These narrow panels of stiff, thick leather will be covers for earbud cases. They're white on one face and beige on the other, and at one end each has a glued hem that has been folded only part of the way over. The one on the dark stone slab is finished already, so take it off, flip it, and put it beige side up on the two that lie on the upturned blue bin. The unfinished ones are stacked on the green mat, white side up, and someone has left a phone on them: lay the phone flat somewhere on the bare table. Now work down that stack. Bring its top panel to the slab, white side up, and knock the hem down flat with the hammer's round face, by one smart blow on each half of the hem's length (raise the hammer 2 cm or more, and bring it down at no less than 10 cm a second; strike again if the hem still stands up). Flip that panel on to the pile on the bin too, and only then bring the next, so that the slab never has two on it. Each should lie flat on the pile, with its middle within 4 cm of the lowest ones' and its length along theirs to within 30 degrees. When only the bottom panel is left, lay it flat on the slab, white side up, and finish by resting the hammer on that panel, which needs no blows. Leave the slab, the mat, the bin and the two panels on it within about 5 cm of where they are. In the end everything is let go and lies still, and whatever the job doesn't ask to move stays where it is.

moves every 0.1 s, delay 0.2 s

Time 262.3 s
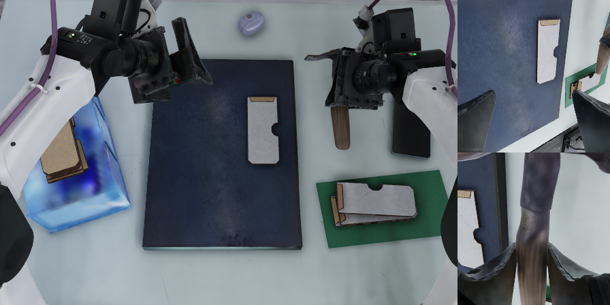C567 R546700366474587543596527504031 L476679359550576541583444503084

R518531495489492479490
R514525492491495485490
R510523493494497491490
R507520495496499495490
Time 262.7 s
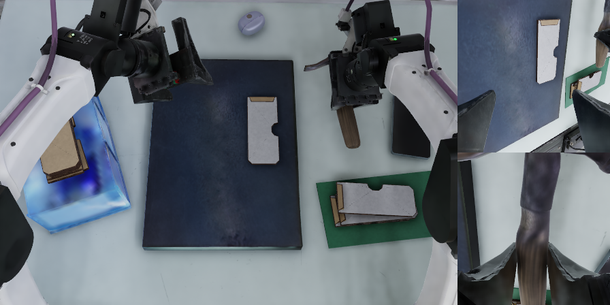C567 R550706367489593534599507512031 L476679359550576541583444503084

R505520497498500497490
R503523496497501498490
R503525495497501498490
R503526494496501498490
